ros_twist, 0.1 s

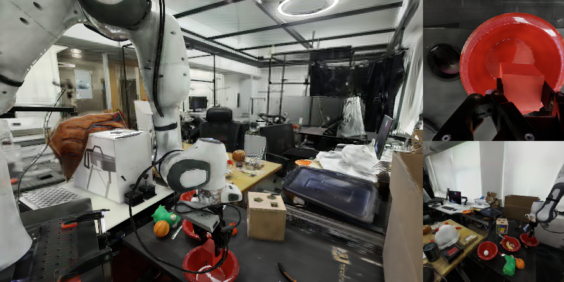R 482 -118 104, 0 0 -100, -30 95 0, 49. Camera 164 -563 564, 57 80 -21, 82 -58 1

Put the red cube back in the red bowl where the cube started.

twist: {linear: {x: 0.004, y: 0.000, z: -0.067}, angular: {x: 0.00, y: 0.00, z: 0.00}}
gripper: {position: 0.009}
